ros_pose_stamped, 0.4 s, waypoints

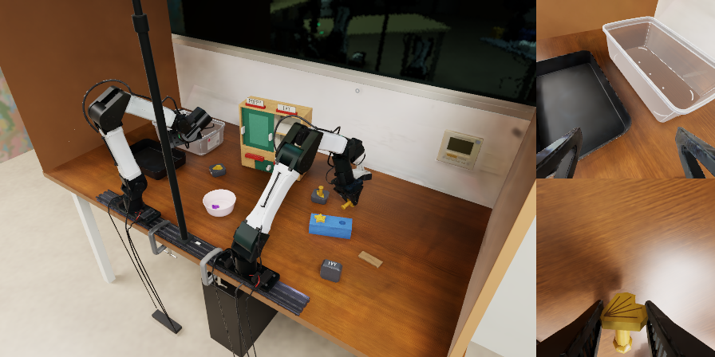R 475 -369 37, 11 -28 -95, -36 -91 22, 38. L 322 315 166, 46 74 -49, 87 -48 8, 81. Camera -598 -742 901, 67 47 -57, 57 -82 -1
right_pose: {position: {x: 0.4752, y: -0.3694, z: 0.0368}, orientation: {x: 0.973, y: -0.172, z: 0.081, w: 0.129}}
right_gripper: {position: 0.0382}
left_pose: {position: {x: 0.3221, y: 0.3151, z: 0.1659}, orientation: {x: -0.732, y: -0.457, z: -0.452, w: 0.226}}
left_gripper: {position: 0.0811}

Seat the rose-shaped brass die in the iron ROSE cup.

right_pose: {position: {x: 0.4788, y: -0.3508, z: 0.1071}, orientation: {x: 0.951, y: -0.258, z: 0.174, w: 0.000}}
right_gripper: {position: 0.0000}
left_pose: {position: {x: 0.3053, y: 0.3282, z: 0.1350}, orientation: {x: -0.795, y: -0.430, z: -0.403, w: 0.144}}
left_gripper: {position: 0.0768}
